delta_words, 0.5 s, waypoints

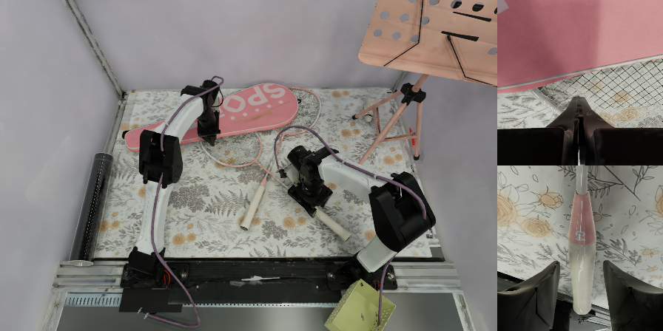R 190 910 373, 0 100 0, 72 0 70, 44. L -156 920 649, 6 98 19, 100 -6 -1, 0. Camera 955, -2 86 51, 100 3 0

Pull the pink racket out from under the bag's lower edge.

R right 1 down 19 tipaway 0 close 2 L right 2 up 3 away 6 tipaway 2 tipright 1
